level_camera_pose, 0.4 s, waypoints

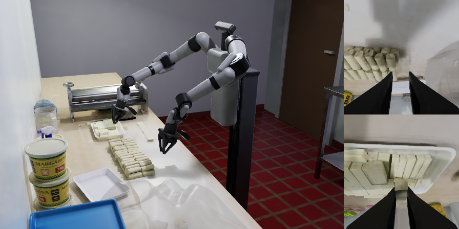R -339 756 1954, -36 91 -18, 39 -3 -92, 16. L -40 718 1483, -30 94 -16, 46 0 -89, 26. Camera 837, 0 34 94, 100 0 0
R415689739464591482539497408016 L490679621470594484546500411026

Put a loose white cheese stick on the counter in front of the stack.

R443687717465591479547498412010 L490679621469594484546500411027
